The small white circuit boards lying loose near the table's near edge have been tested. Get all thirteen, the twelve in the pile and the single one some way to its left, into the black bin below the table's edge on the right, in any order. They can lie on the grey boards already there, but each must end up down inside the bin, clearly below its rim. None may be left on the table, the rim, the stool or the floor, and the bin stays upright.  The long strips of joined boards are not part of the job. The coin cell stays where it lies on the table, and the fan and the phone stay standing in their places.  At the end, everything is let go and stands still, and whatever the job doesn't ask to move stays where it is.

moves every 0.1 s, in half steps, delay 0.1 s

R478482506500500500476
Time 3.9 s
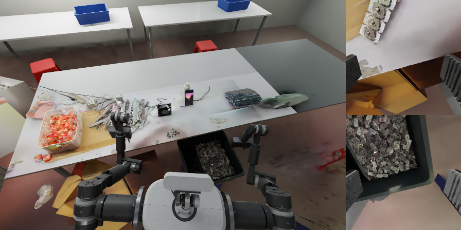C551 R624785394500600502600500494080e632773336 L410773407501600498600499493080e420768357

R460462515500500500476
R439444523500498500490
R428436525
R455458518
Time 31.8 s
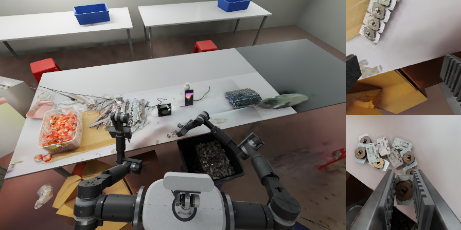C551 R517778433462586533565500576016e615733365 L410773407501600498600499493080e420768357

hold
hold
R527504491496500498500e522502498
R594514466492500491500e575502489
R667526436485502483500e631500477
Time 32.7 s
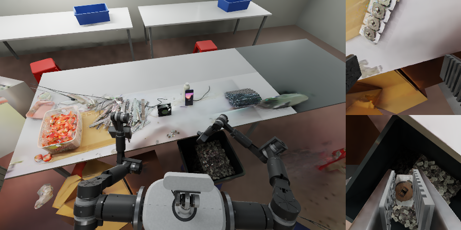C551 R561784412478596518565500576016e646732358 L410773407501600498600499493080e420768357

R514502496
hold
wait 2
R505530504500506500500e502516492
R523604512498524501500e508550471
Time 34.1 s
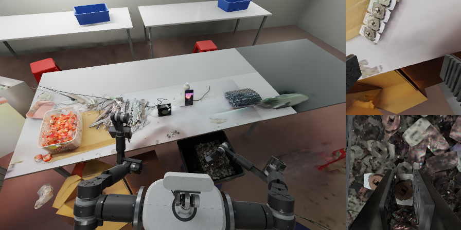C551 R582851402490597522591500541016e655760334 L410773407501600498600499493080e420768357

hold
hold
R500498500500500500514
R500498500500500500512
hold
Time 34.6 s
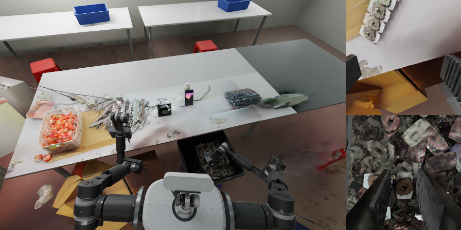C551 R582851402490597522591500541029e655760335 L410773407501600498600499493080e420768357

hold
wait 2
R496474500
R491450501
R466428506505486504518
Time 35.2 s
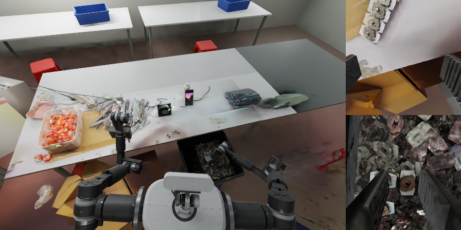C551 R580846402490597521591500542029e655758336 L410773407501600498600499493080e420768357

R445416510508474509518
R436414511508472509505
R432412511509472506500
R432412511509472506500
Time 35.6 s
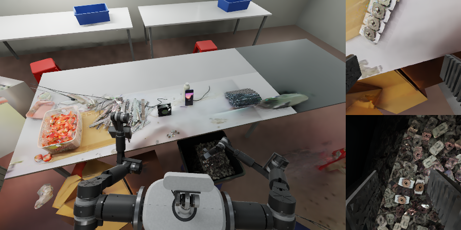C551 R568828404480595524581503559047e655753340 L410773407501600498600499493080e420768357

R429410510508472509500
R429412510508472509500
R429412510510472508500
R428410513510472508500
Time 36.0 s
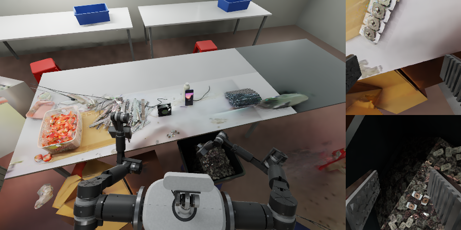C551 R553810405469592523566503575047e651747347 L410773407501600498600499493080e420768357

R428410516508472509500
R430412531507474508500
R433416543509476506500
R439422561506482506500
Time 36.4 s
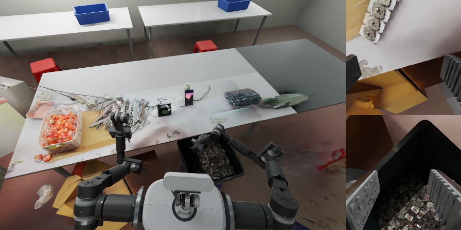C551 R538792410459589521549502587047e643741355 L410773407501600498600499493080e420768357

R446428573505486504500
R448434576505486504500
R452440578503488505500
R459448567503490505500
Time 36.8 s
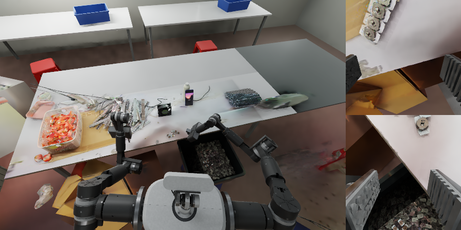C551 R528779426455587518539501592047e630733362 L410773407501600498600499493080e420768357

R467458550502492503500
R481476526
R491492505
hold
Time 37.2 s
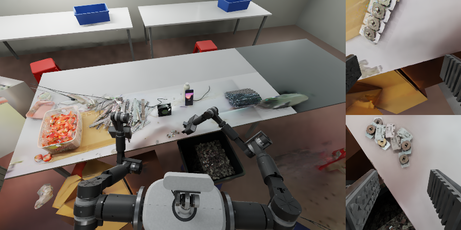C551 R524773432453586518535500594047e621729366 L410773407501600498600499493080e420768357

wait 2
R486506511e480500502
R452522529e440504506
R425536531e410506506
R432532515e421504501
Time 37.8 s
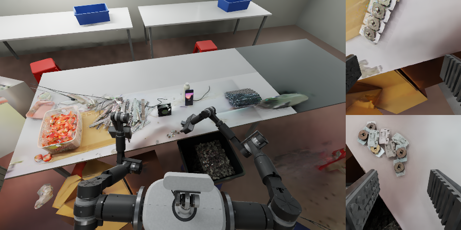C551 R516778438453586518536500593047e615729366 L410773407501600498600499493080e420768357

R463514501e462502499
R489502497
hold
hold
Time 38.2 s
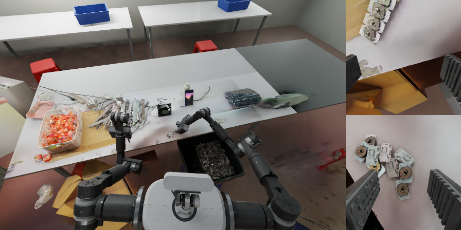C551 R511780438452586517535501594047e607729366 L410773407501600498600499493080e420768357

hold
R492508502501500497495
R484518505501500497495
R480520505500500500490
R480520505500500500490
R480522505500500500490
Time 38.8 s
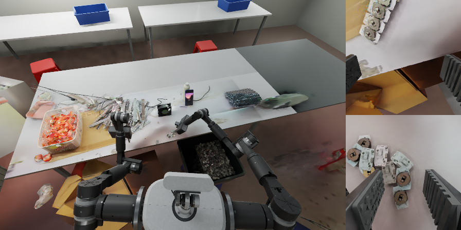C551 R509784439454587518535500593035e603730366 L410773407501600498600499493080e420768357

R480520502500500500493
R488518500
R497520499
R500516500
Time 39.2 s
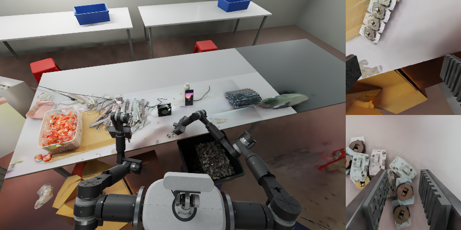C551 R506788440453587518535500594029e600730366 L410773407501600498600499493080e420768357

R500512500
R500506500500500500495
R502502499500500500495
R500502500500500500490
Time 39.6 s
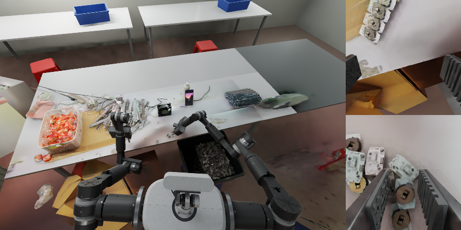C551 R506789440453586518535500593026e600731365 L410773407501600498600499493080e420768357

R500502500499500498490
R500500500499500498490
R500500500500500500491
R502500499500500500492
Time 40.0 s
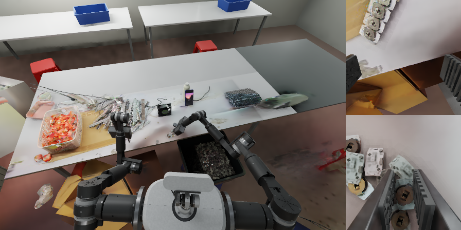C551 R506789440453587518536500593017e599731365 L410773407501600498600499493080e420768357

R502500499500500500495
R500500500500500500495
R500490500500500500505
R499480498
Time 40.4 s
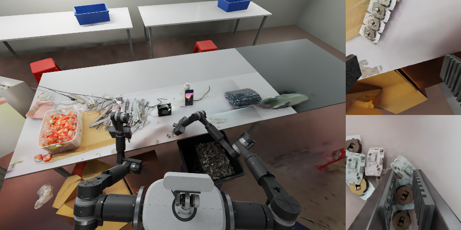C551 R506789440453587518535500594016e600730366 L410773407501600498600499493080e420768357

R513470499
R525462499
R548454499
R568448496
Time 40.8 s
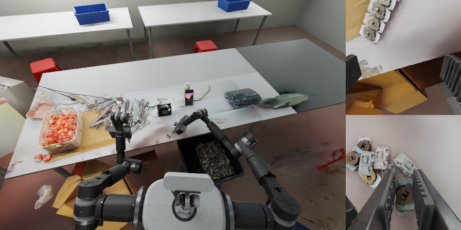C551 R510781438453587517535500594016e604729366 L410773407501600498600499493080e420768357

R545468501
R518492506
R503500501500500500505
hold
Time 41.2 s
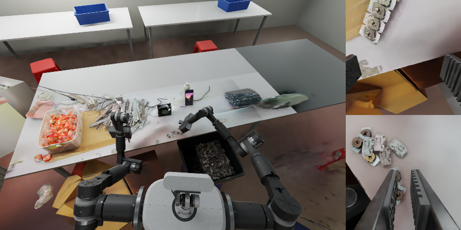C551 R517777439454587518536500593011e611728367 L410773407501600498600499493080e420768357

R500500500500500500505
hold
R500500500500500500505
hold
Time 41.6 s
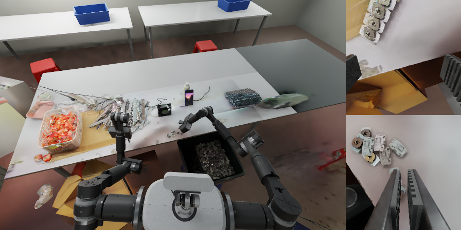C551 R517777439454587518536500593005e611728367 L410773407501600498600499493080e420768357

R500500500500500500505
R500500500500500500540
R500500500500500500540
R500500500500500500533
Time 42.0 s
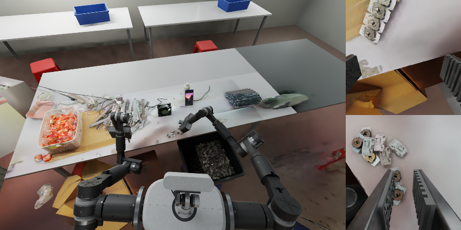C551 R517777439454587518536500593038e611728367 L410773407501600498600499493080e420768357

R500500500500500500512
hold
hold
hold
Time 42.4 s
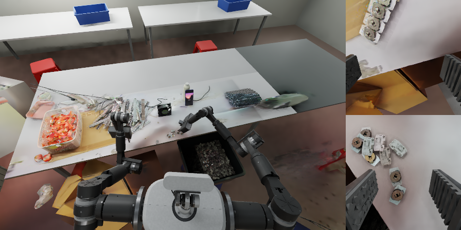C551 R517777439454587518536500593050e612729367 L410773407501600498600499493080e420768357

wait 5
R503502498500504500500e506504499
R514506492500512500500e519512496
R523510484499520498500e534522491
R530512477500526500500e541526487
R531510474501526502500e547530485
